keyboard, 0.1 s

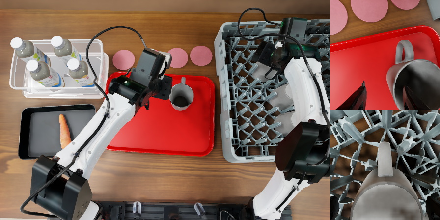R 352 767 359, 19 91 37, 89 0 -46, 88. L -18 730 264, 32 86 39, 93 -21 -31, 37. Camera 880, -2 97 23, 100 2 0

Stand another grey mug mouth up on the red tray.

L> a9 r4 s3 k2 q1 l7
